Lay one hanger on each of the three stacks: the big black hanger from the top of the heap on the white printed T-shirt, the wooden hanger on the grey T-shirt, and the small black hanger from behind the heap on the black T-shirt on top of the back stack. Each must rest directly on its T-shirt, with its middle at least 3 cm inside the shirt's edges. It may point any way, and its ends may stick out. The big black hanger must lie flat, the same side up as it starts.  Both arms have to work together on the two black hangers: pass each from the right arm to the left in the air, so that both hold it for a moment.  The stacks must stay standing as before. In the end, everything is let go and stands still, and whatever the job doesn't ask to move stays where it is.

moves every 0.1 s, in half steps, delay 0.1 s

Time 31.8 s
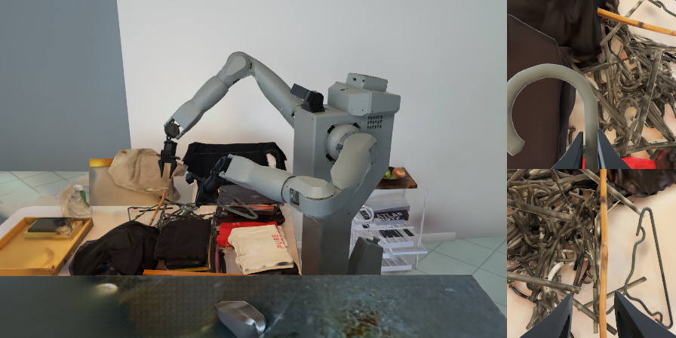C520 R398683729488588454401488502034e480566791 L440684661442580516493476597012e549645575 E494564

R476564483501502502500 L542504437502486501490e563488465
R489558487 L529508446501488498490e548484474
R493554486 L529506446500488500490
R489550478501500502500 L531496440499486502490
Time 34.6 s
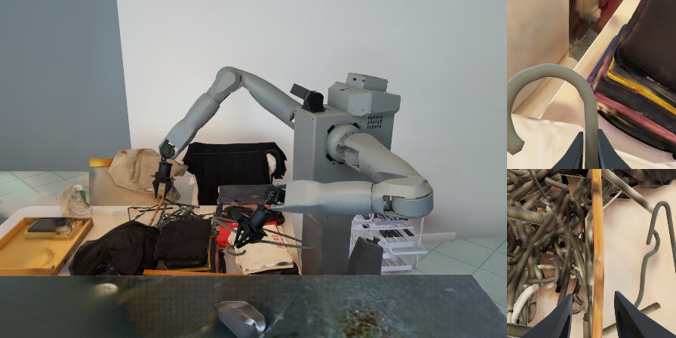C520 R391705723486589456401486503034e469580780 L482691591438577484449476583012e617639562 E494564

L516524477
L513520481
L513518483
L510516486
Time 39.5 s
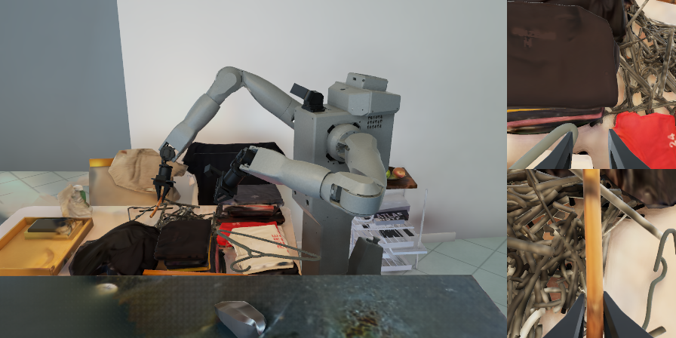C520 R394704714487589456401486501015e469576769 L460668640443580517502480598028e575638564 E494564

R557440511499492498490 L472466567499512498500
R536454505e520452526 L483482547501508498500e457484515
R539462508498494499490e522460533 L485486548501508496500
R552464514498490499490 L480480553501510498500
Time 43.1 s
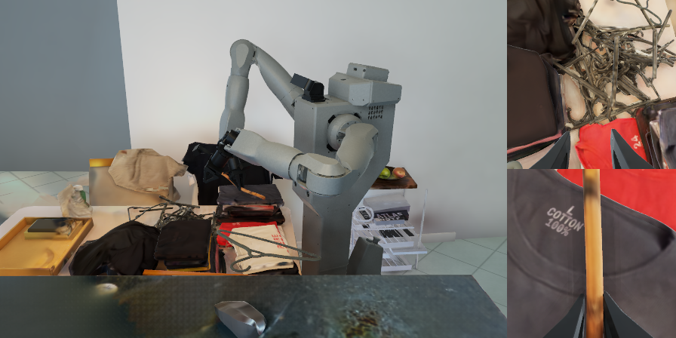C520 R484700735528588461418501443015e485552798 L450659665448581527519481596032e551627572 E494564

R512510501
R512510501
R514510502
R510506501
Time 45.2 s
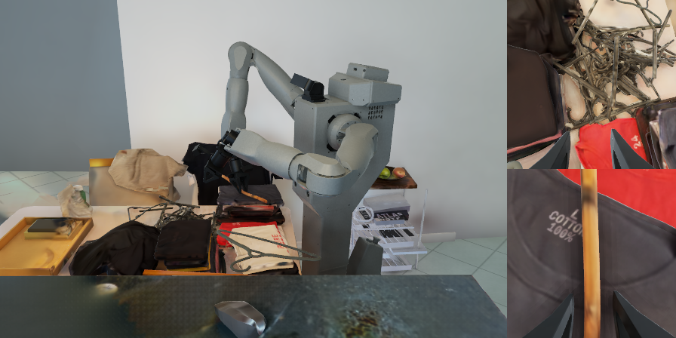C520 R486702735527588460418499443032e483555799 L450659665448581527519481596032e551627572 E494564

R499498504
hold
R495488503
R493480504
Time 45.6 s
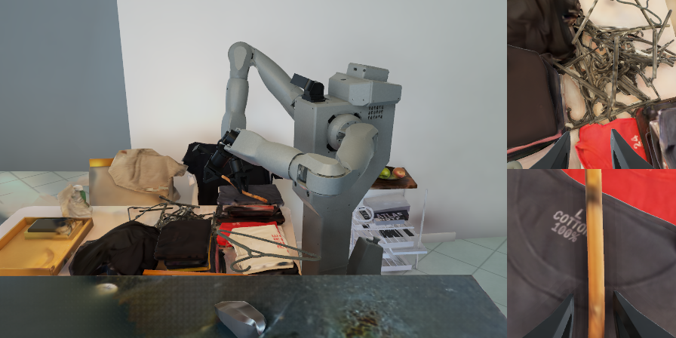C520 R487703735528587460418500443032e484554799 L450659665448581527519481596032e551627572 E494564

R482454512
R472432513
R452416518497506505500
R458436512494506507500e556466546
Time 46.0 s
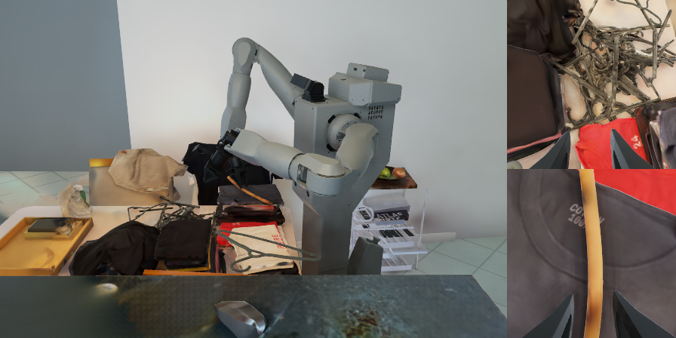C520 R486696740530588462418504443032e489550802 L450659665448581527519481596032e551627572 E494564

R453436521494506507500e559474557
R464452511495506505500
R453448529492510506500
R442440538490512506500
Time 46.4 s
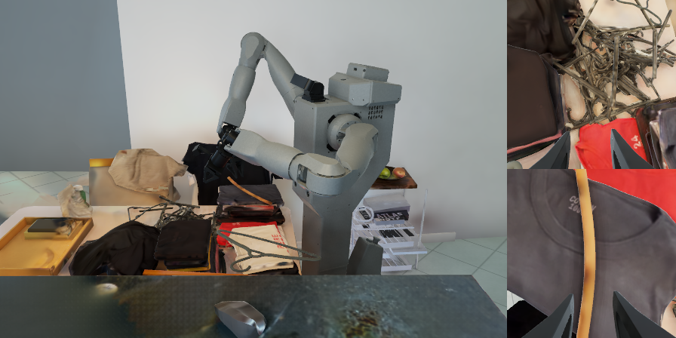C520 R481686745528587460416502446032e499545811 L450659665448581527519481596032e551627572 E494564

R450452541495512505500
R460464510494508507500
R478476498495504505500e516498519
R482482504495504503500e514500518
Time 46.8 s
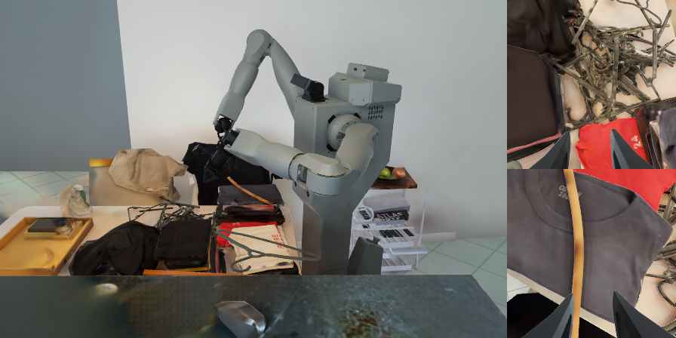C520 R474680752525586456413500451032e506542816 L450659665448581527519481596032e551627572 E494564

R480482505495504505500
R478482505497504505500
R481484501
R484486498
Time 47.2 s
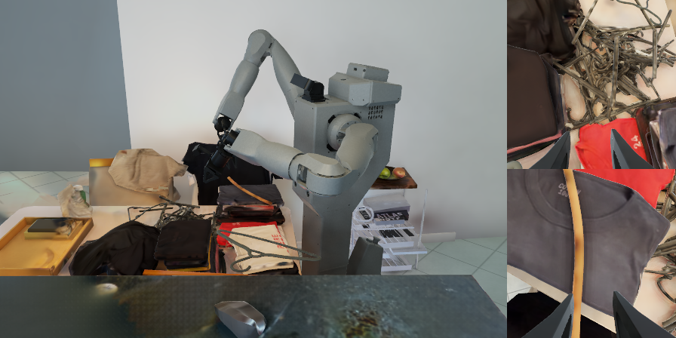C520 R473679753524586455412500452032e507543818 L450659665448581527519481596032e551627572 E494564

R487488494
R489488495
R489488495
R489488495
R491492496
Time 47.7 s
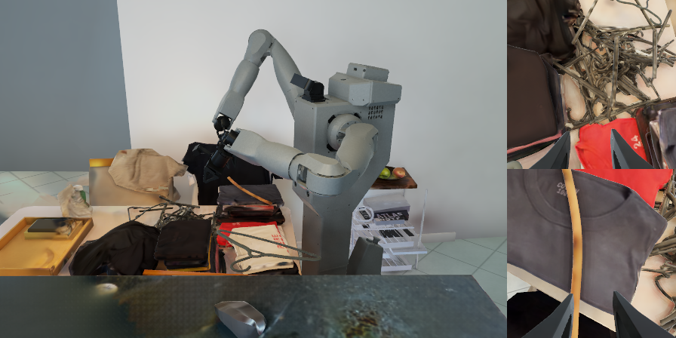C520 R472678754524586455412499452032e508542818 L450659665448581527519481596032e551627572 E494564

R495494497
R499496498
R498496499
R498496499
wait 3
Re500498500
R496496501e501500504
R491494504499502502500e504502509
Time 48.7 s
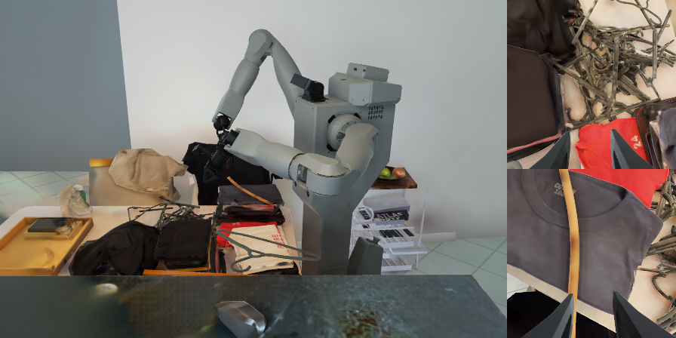C520 R471678753523586454412498453032e508542819 L450659665448581527519481596032e551627572 E494564

R486494507e507504514
R483492510499502504500e508506519
R478492513499504504500e510508523
R475490516499506504500e513510528
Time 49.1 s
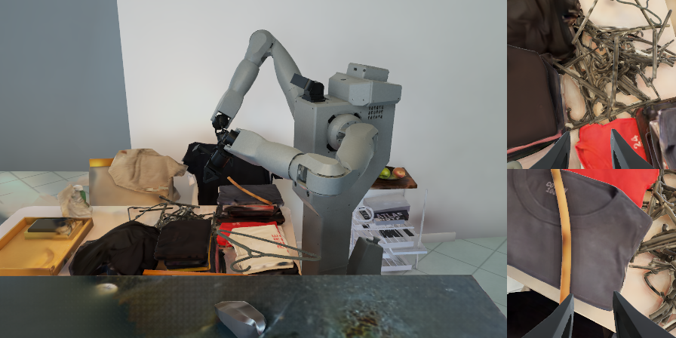C520 R468677754520586452411495454032e509544821 L450659665448581527519481596032e551627572 E494564

R470490519498506506500e514512533
R467490522498506506500e516516535
R465488522498506506500e516518540
R463486523498508508500e518522542
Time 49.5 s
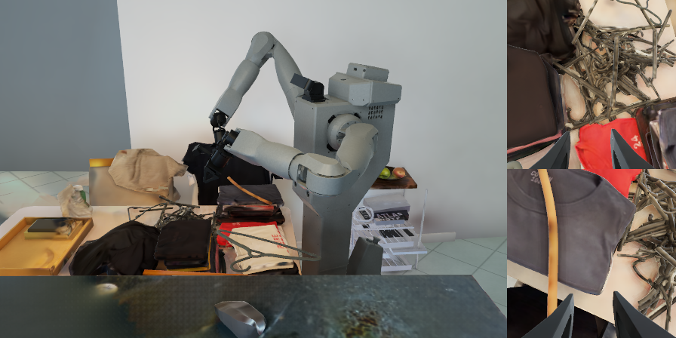C520 R462675757515586450410491458032e512546827 L450659665448581527519481596032e551627572 E494564

R462486527496510507500e519524544
R459486530496510507500e519528546
R456488532498510508500e518532548
R454488531496510507500e518536548
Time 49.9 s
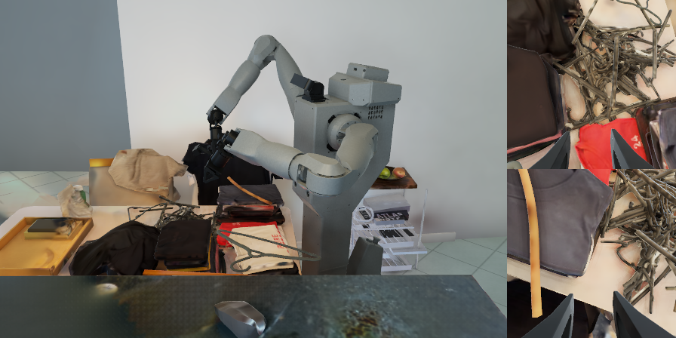C520 R454673763507585448408485464032e516551835 L450659665448581527519481596032e551627572 E494564

R454488531496510507500e518540548
R453490535496512507500e518544550
R455490536494512507500e518548548
R453492535494512507500e518552548
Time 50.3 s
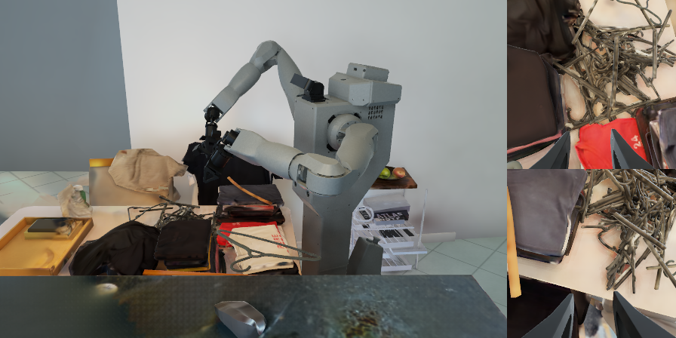C520 R444671769498584445406479472032e519559844 L450659665448581527519481596032e551627572 E494564

R453494535495512505500e514556547
R455496536495512505500e515560545
R455500536495512505500e513562543
R456502534493512504500e510566540
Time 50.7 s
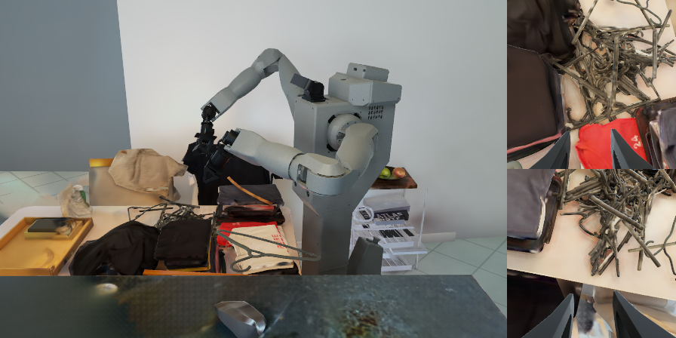C520 R435671777490582443405475481032e522570853 L450659665448581527519481596032e551627572 E494564

R454504531493514504500e509570537
R456508532493514502500e505572535
R458510526493512502500e502574532
R457512522494512500500e499576527
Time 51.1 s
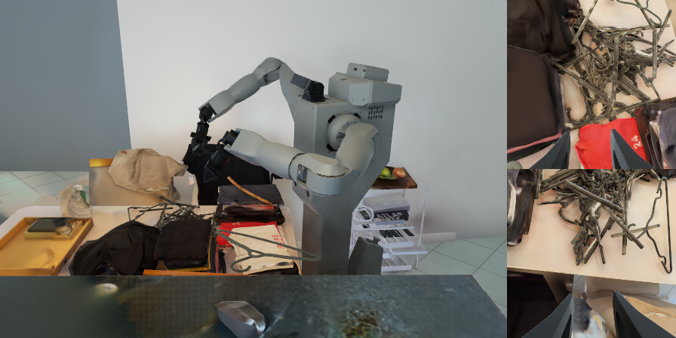C520 R426672783482579441405472491032e524584860 L450659665448581527519481596032e551627572 E494564

R458516520492512500500e496578522
R459518516492510500500e493580519
R460522512492510498500e490578514
R460522504492510498500e487580509
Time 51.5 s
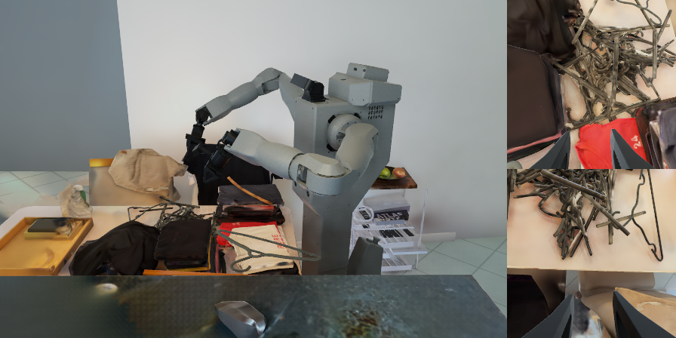C520 R418676788477576439404471500032e523598864 L450659665448581527519481596032e551627572 E494564

R461524500492510498500e484578504
R462526496492508498500e482578499
R459526489490506497500e478576496
R461526483491506496500e473574491
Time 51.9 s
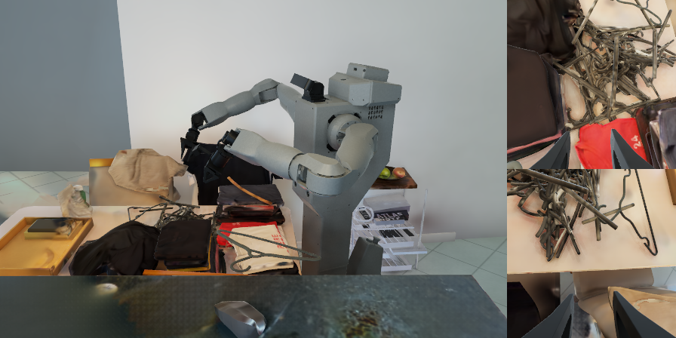C520 R410681789474573437404472508032e520613865 L450659665448581527519481596032e551627572 E494564

R464528480493506496500e473572487
R463528474493506494500e472570482
R459524466493506494500e465572476
R447518459493506496500e458578470
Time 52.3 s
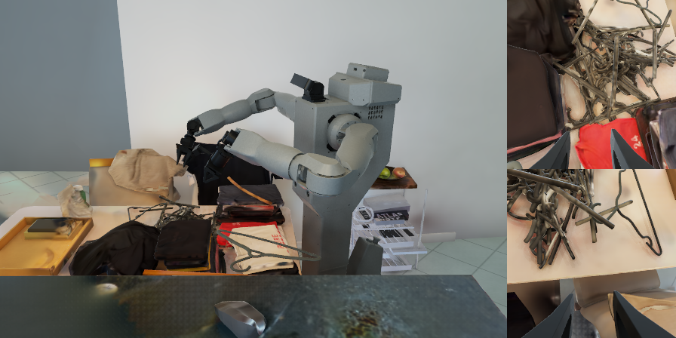C520 R404688786474572436404477513032e516626863 L450659665448581527519481596032e551627572 E494564

R452520448491504496500e455576465
R470534449491500494500e461564467
R475538452496500491500e464554466
R468520450495502495500e462548463
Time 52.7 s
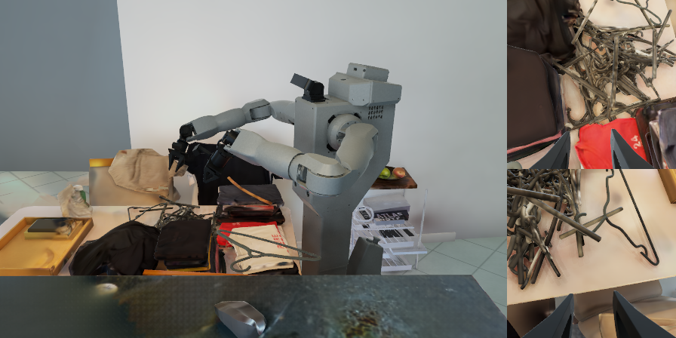C520 R396693779474570433403480516032e509639858 L449659666448581527519481596032e551627572 E494564

R467504446493500496500e462542463
R471508445495500495500e463538461
R473514447498500493500e463536459
R477510440497498495500e463534459
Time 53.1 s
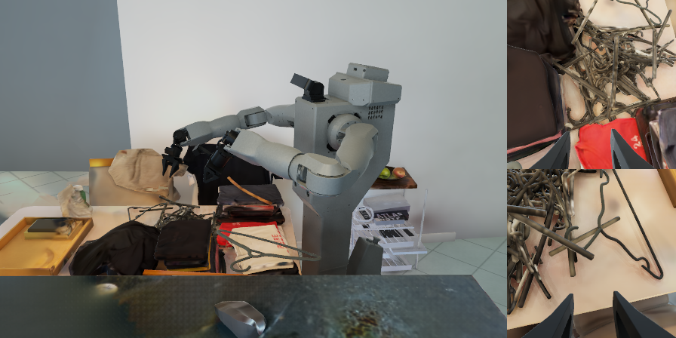C520 R390696770476569432403484518032e502647851 L449659666448581527519481596032e551627572 E494564

R477506440497498495500e464530457
R480506443497498495500e465526460
R481504445497498495500e467522460
R483502446e469518461
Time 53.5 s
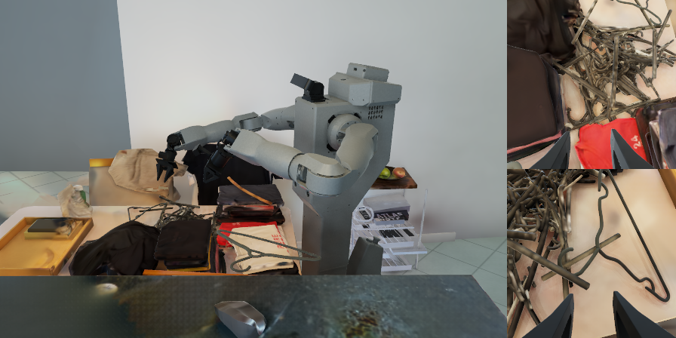C520 R385698759478568430402487518032e495653843 L449659666448581527519481596032e551627572 E494564

R485502448499498496500e470516463
R486498453e472512464
R487498455499496496500e474510466
R490498460e477508469
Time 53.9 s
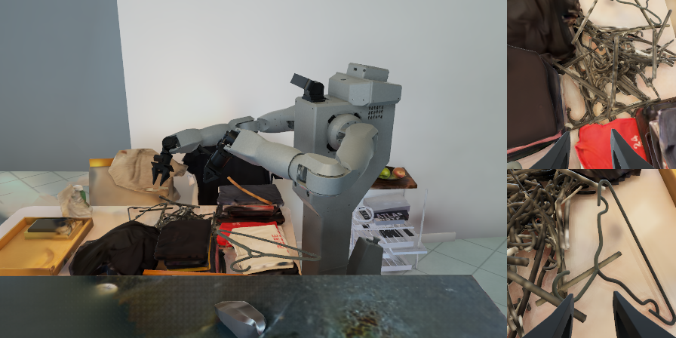C520 R382699750480568430402489517032e490657837 L449659666448581527519481596032e551627572 E494564

R491498463e480506472
R494498467499498496500e483506477
R495498474e487504480
R497498481e490502485
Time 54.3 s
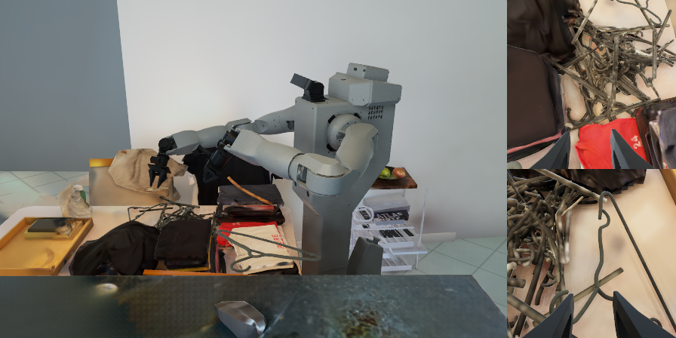C520 R380699744482568429402491516032e487658832 L449659666448581527519481596032e551627572 E494564

R500498484e492500490
R500500492e495498495
Re497498495
hold
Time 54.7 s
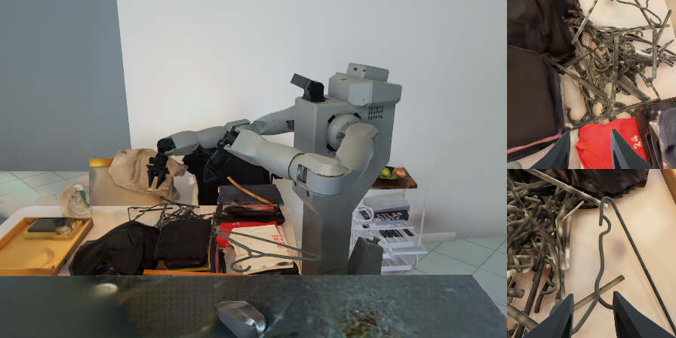C520 R380699741483568429402492515032e485659830 L449659666448581527519481596032e551627572 E494564

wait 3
R489524493499500496500
R477546486498498491500
R469560477497498489500 Le501460496
R471560470496496491500 Le501450496
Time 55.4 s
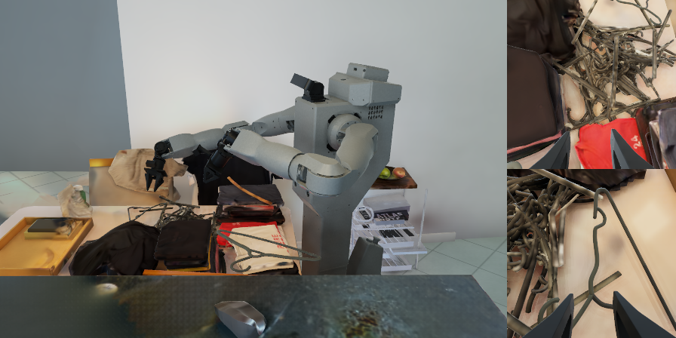C520 R376705742485569429401496516032e483661825 L450660666449581527519481596032e551626572 E494564

R479550455497498495500 L497486497e501450496
R486544445 L492472498
R493536447 L499494498
R493536448 L505512497
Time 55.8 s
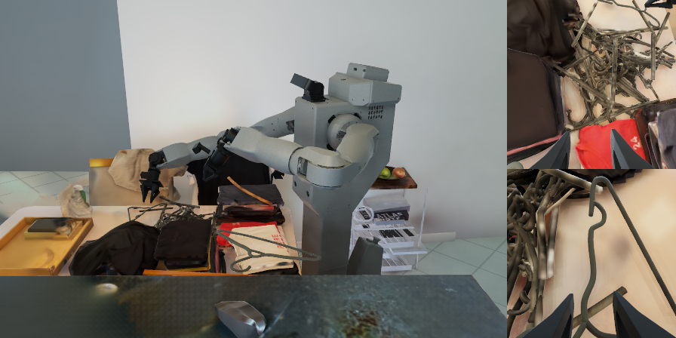C520 R373716734489568428401500515032e479666814 L449657666447581527520481596032e551621572 E494564

R494536453 L504510499
R492530461 Le500476500
R494522467 L498492501e500476500
R495512478 L498490499
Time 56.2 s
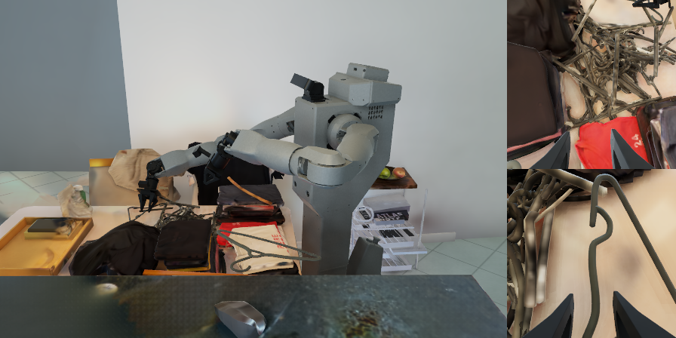C520 R371723726489568428401500515032e477669807 L450660665449582526519481596032e552620572 E494564

R498506485
R498500493499500502468
R498498499499500502468
R498498501500500500482
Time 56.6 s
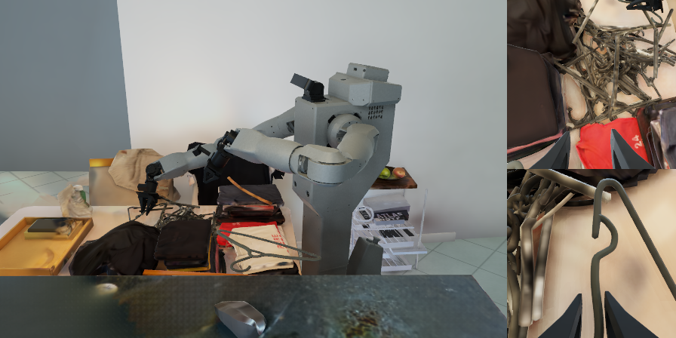C520 R371724723489568427401499515014e476670804 L450659665448581526519481596032e552618572 E494564

R501500502500498500492
R502500501500500500492 L500496500
R502498501500500500492
R499498496
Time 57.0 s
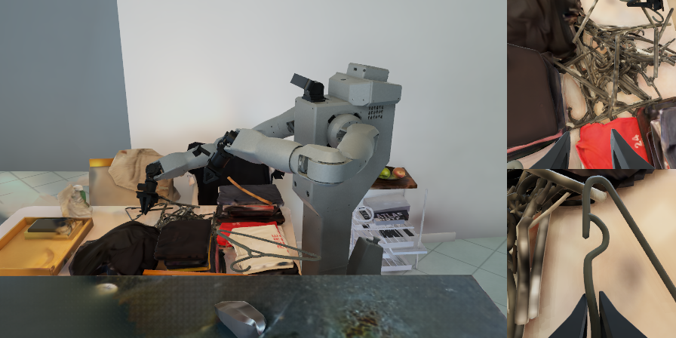C520 R371724723488568427401499515010e476670804 L450659665448581526519481596032e552618572 E494564

R494492490
R489480487
R488468482
R491444481
R491426485
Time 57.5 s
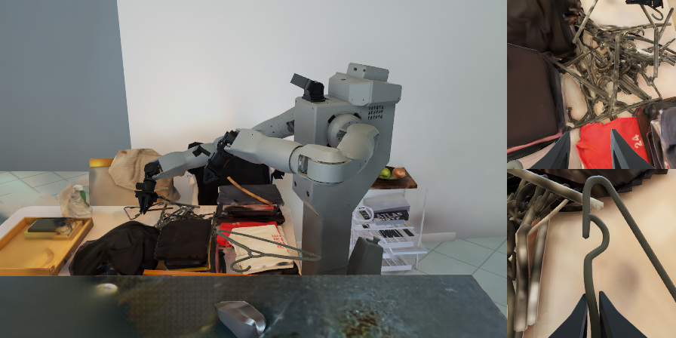C520 R369722721489568428401500515010e475669803 L450659665448581526519481596032e552618572 E494564

R507416487501496504492
R516414494500496506492
R518432501501496504492
R531446500503494505492 L498498501500504500500
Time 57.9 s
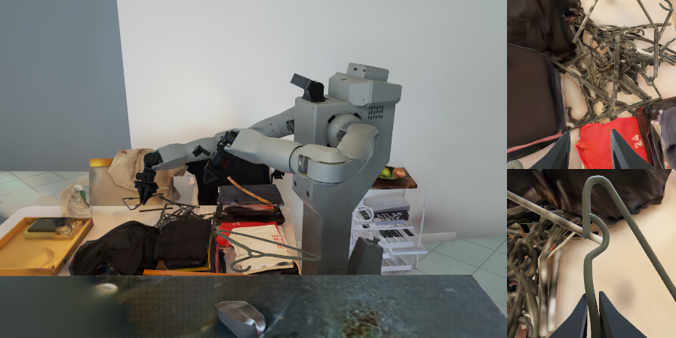C520 R372708718489568427401497512010e474665807 L450659665448581526519481596032e552618572 E494564

R545448493503492505492 L496498501500508500500
R553444489502492507492 L494498498499508502500
R554448491502492507492 L492498500499512502500
R558456492502492507492 L491500502499516502500
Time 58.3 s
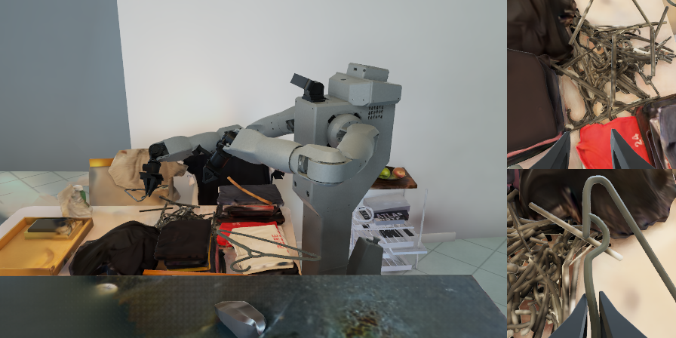C520 R380697716491569428400493506010e476662814 L449659666449581529524481595032e552618572 E494564

R560458491502492507492 L490502499499518502500
R540474496503494505492 L494502498500510500500
R541476492503494503492 L494504498500512500500
R553474487503494505492 L491502502501520502500
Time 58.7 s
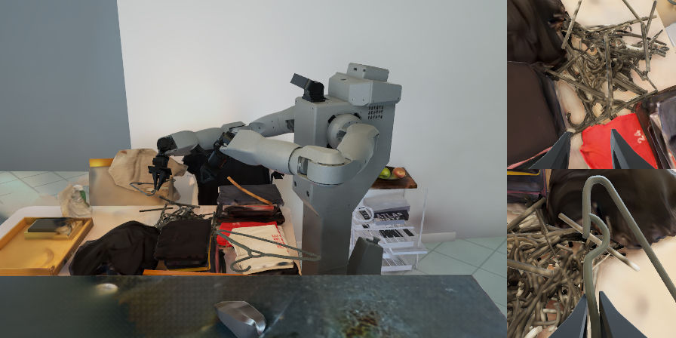C520 R390690714492570429401489501010e479660821 L448659666451580535534481592032e552619572 E494564

R568466477502490507492 L488502499501522502500
R544478489501494504492 L493506496500512500500
R542484488501496504492 L494504498500512500500e498484501
R552484483503496505492 L493502502499518502500e495478503
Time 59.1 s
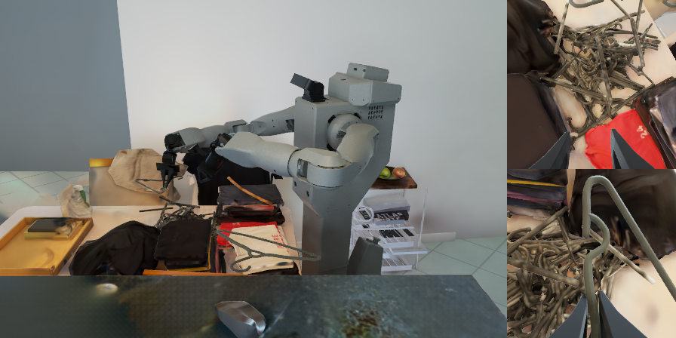C520 R400686711493571430401485496010e481658825 L446659666455579541545480587032e552621572 E494564

R573482476503492505492 L486496496499520504500
R548486482501494502492 L485488500499512504500
R546488483501494502492 L491496502499512502500
R555486481503494505492 L493500504499520502500e490482506
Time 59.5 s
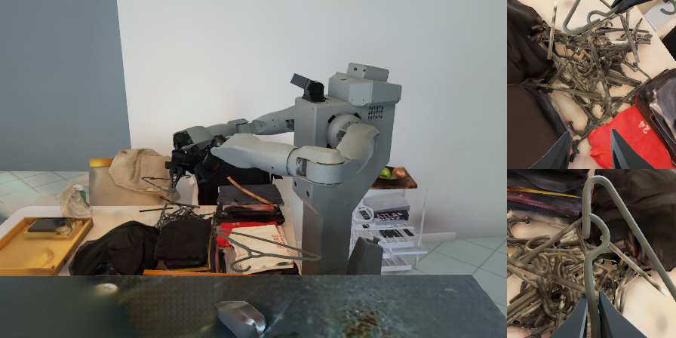C520 R411683706494571430402483491010e483658828 L445659666458578546555481581032e551619572 E494564

R571482473502492507492 L489500501499522502500e488478507
R548488482501494504492 L486496496497512503500
R546490483503494503492 L487488503501512504500
R553486481503494505492 L491494504501516502500
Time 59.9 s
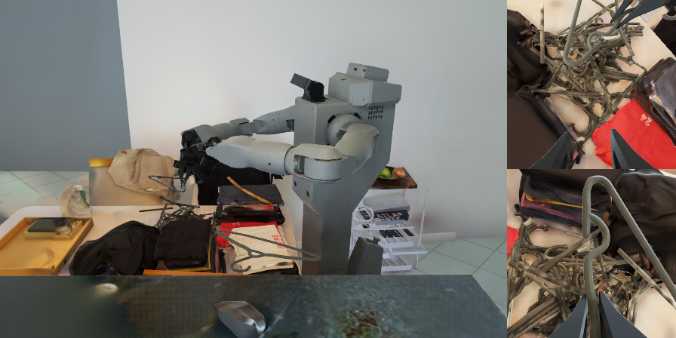C520 R422680702495572431403480486010e484657829 L443660667464578551565482574032e549617573 E494564

R571480473502492507492 L489496501499516502500
R551486480501494504492 L490498499498510501500
R541490486501496502492 L493496502499508502500
R538492487503498503492 L495496503499508502500
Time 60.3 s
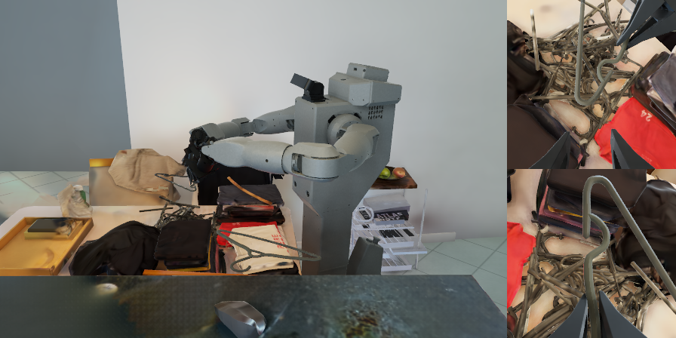C520 R432677698495573432404477482010e484657830 L442660667468577555572482567032e548616574 E494564

R543490485503496503492 L496498501499506502500
R537490485501494502492 L494496500499504502500
R526490488 L496496501500504500500
R519492491499498504492
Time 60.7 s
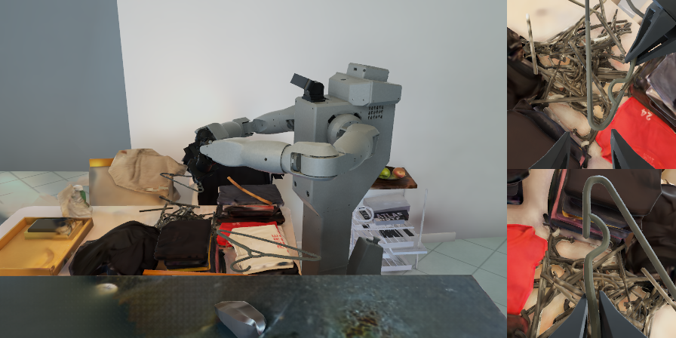C520 R439677696496574433405476479010e485656830 L442660667469577556574483565032e547615574 E494564

R517492492e497486503
R516494494e495484503
R514490495502498501492
R507482496
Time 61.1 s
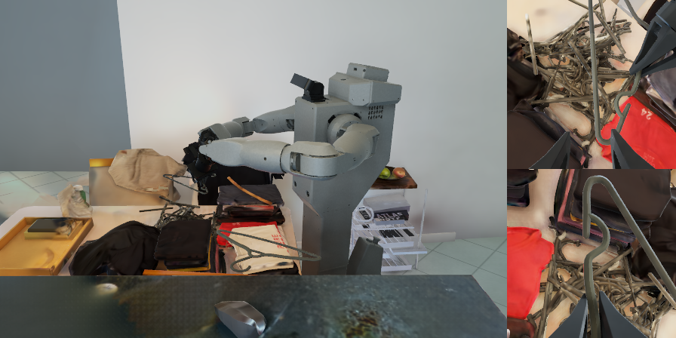C520 R443677694497574433406475477010e484656830 L441660667469577556575483564032e547615574 E494564

R512486493
R512492495
R505496497 Le500508500
Le500508500
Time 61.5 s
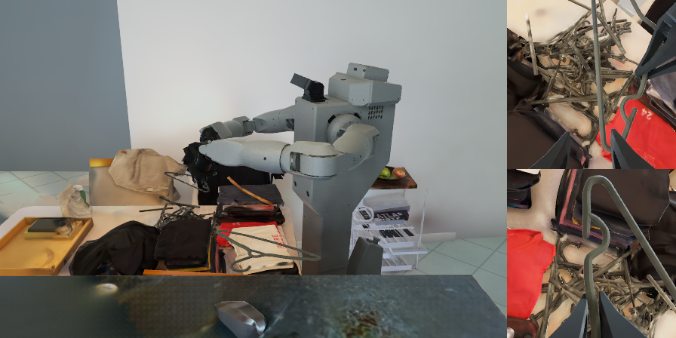C520 R445675694496574433406475477010e484655830 L441659667469577556575483564032e547615574 E494564

hold
L502504499
hold
hold
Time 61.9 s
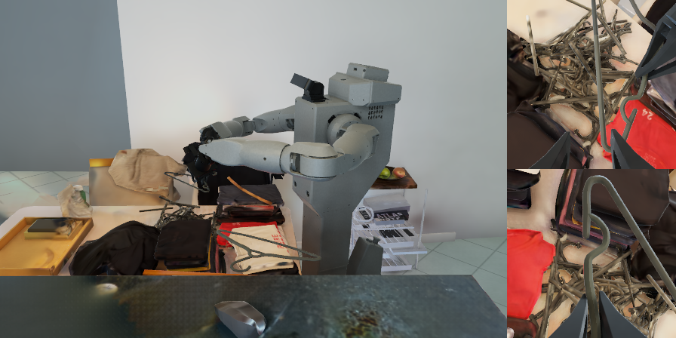C520 R445675694496574433406475477010e484655830 L441659667469577556575484564032e547616574 E494564

hold
hold
L500496500
L499496502
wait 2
L511522507500496500496
L517540513498492499500
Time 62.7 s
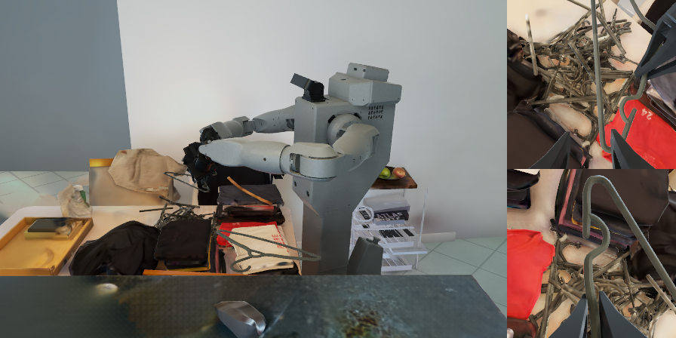C520 R445675694496574433406474477010e484655830 L441660667469577556575484565032e547617574 E494564

L526550519499492498500
L522534512
L506522510
L494516513
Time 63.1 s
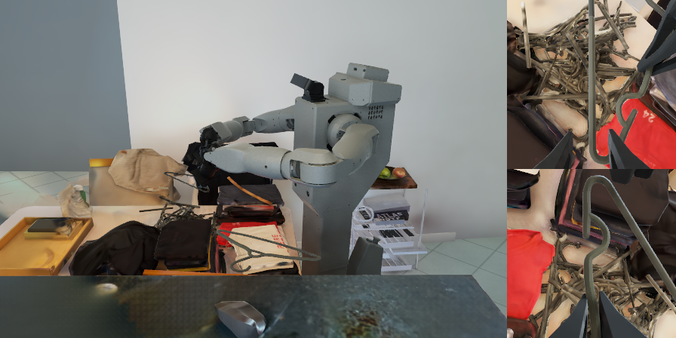C520 R445675694496574433406474477010e484655830 L444668670468578553572484568029e547621574 E494564

L490514516
L492516516
L493512517
L494512513
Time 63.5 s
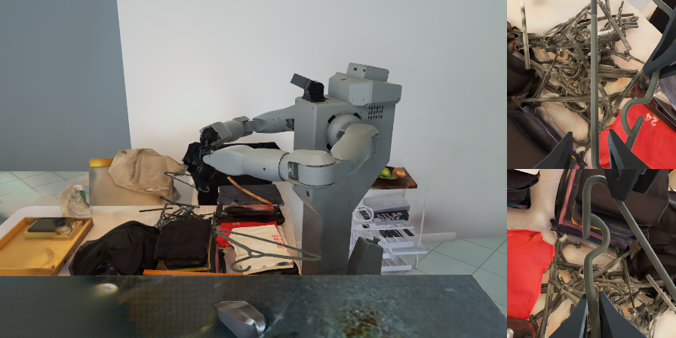C520 R445675694496574433406474477010e484655830 L443670672467578554572484568029e546622575 E494564

L494512509
L496512509
L495510511
L497506510500502500472
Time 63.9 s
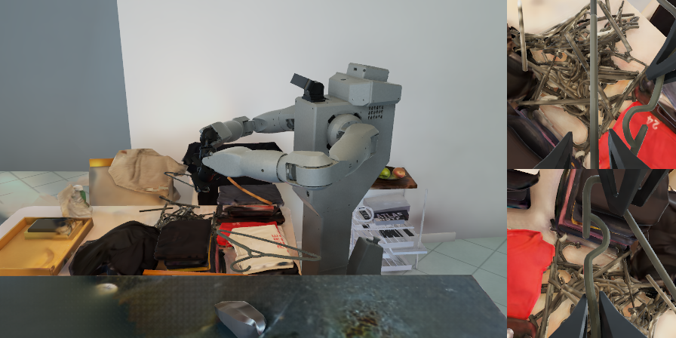C520 R445675694496574433406474477010e484655830 L442672673467578554572483568028e544623576 E494564

L498502506500500500472
L498500501499500502486
L498500499499500502494
L498500499500500500494
